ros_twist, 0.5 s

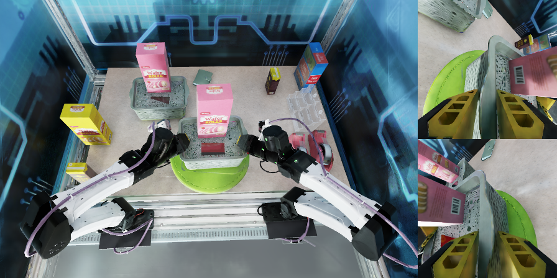R 234 -139 159, 65 50 -58, 1 -76 -64, 25. L 248 84 163, 66 -48 -58, 2 -76 65, 25. Camera -173 33 931, 48 -5 -87, -7 -100 2

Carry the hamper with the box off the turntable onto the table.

right_twist: {linear: {x: 0.032, y: -0.012, z: 0.133}, angular: {x: 0.03, y: -0.09, z: 0.00}}
right_gripper: {position: 0.000}
left_twist: {linear: {x: 0.032, y: -0.019, z: 0.131}, angular: {x: -0.06, y: -0.06, z: -0.01}}
left_gripper: {position: 0.000}
